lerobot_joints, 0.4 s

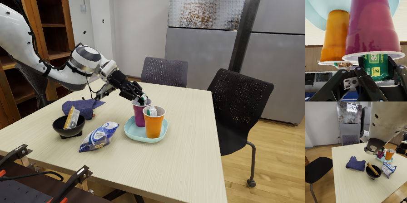R joints 62 82 -60 -103 12 136 102, 615 -99 133, 1 -85 -52, 100 1 0, 40. Camera 6 -339 436, 86 28 -43, 32 -95 4
{"j1.pos": 62.4, "j2.pos": 81.5, "j3.pos": -60.5, "j4.pos": -102.5, "j5.pos": 11.7, "j6.pos": 135.6, "j7.pos": 102.4, "grip.pos": 46}

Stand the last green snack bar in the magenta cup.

{"j1.pos": 62.4, "j2.pos": 81.5, "j3.pos": -60.5, "j4.pos": -102.5, "j5.pos": 11.7, "j6.pos": 135.6, "j7.pos": 102.4, "grip.pos": 63}
